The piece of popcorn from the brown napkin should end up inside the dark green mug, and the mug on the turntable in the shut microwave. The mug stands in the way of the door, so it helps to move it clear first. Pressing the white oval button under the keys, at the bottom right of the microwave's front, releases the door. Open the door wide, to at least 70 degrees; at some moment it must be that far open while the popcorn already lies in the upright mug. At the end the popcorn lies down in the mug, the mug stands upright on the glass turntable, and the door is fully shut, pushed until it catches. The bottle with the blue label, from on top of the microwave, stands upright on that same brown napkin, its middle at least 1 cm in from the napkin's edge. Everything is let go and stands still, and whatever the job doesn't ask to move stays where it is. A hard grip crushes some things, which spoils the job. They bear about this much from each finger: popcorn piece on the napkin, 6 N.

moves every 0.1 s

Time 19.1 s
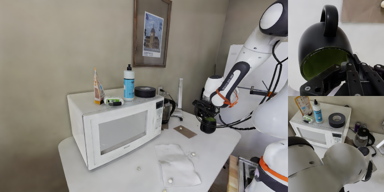C517 R621603457511594531439482577007e627464356

R521515517500512500494
R512520511500507500494
R505524507500504501494
R502523505
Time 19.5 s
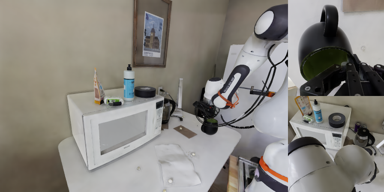C517 R628608461516594529448483584007e629467363

R499519506
R498515506501501502494
R497512506
R496510506
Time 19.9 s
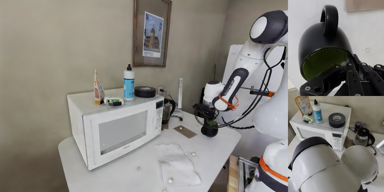C517 R629613461517595527450485585007e630469367

R496510505
R496510505502500502494
R495507504
R494505503502499503494
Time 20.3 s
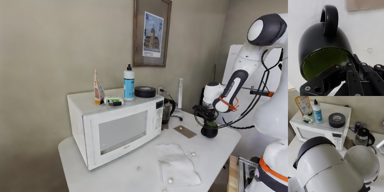C517 R630615462518594527450485585007e630471370

R493502503502499503494
R494502502501498503494
R494502501501498503494
R494502501501498503494
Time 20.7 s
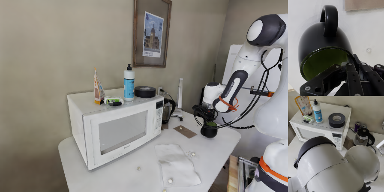C517 R629615462517594528450484585007e630471370

R495502501
R497502500
R499502499
R500502498
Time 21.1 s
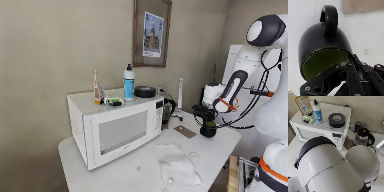C517 R628615463515594529450482585007e630471370

R500502498
R501502498
R500502497
R500502497
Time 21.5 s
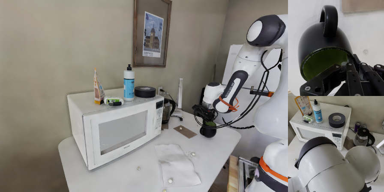C517 R628615463515594529449482584007e630471371

R500502497
R500502497
R500502497499501500528
R500502497499501500528
R500502497499501500527
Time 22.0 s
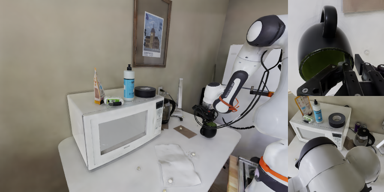C517 R628616463515595529450482585021e630471371

R499500499500500500517
R499498500500500499508
R499497501
R500496501
R500497501
R501497501
R501497501
R501497501
R501497501
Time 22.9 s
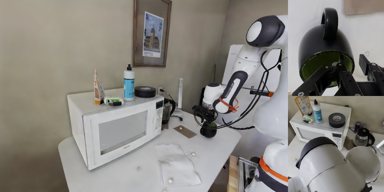C517 R628616462515595528450482585034e630471370

R498480495
R495464490
R485459483500492499540
R478461476499484498540
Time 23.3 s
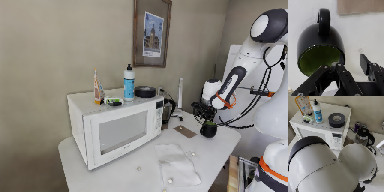C517 R624608463514595530447482583041e629468365

R476474473498477497540
R476487474497474496540
R477496478496473496534
R477500482496473496525
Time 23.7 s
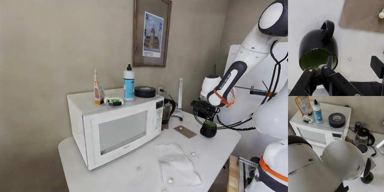C517 R616603457510595530426487566078e626464356

R476501485497473497516
R476501487498472497507
R475500488498472498500
R474500489498472498500
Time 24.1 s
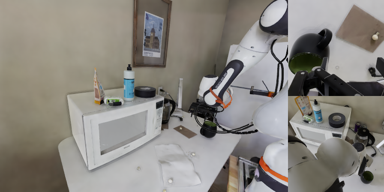C517 R607604453506596528410493544089e624464355

R474499489499472498500
R474499490499472498500
R474499489499472498500
R473499490499472498500
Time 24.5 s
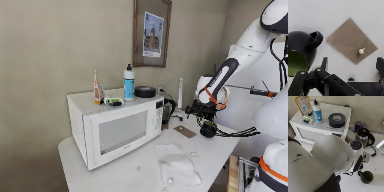C517 R599604450501597525401497516089e622463354

R472500490500472498500
R471500489500472498500
R468504488500472498500
R465507488501471498500
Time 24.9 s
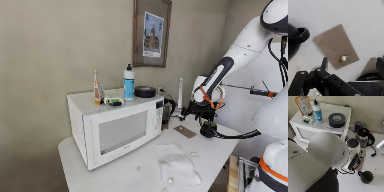C517 R589604446496597523401500487089e620464353

R463514489503475500500
R461521491504478501500
R460526493505481503500
R461533495506485505500
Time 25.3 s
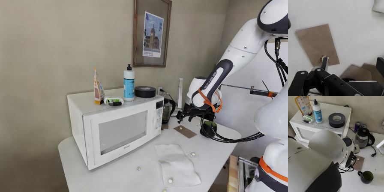C517 R578608442492596526407502464089e618465356

R462537496506489506500
R463538497506492507500
R471531499504495506500
R477524503503497504500
